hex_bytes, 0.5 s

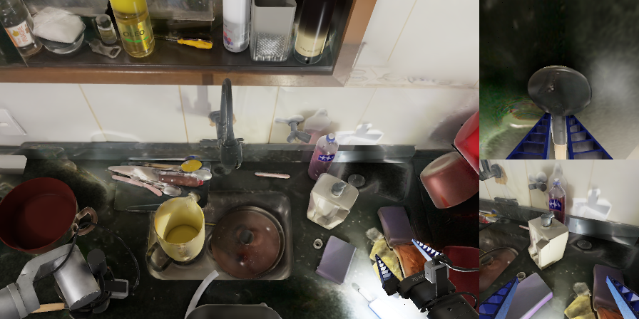R 402 969 303, -36 28 89, 92 0 38, 103. L -379 1143 208, -15 99 -2, 10 -1 -99, 18. Camera 1160, 2 87 49, 100 -2 0

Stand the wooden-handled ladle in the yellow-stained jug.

8008008008008008000008CB7274B47F17FC7E2FFF
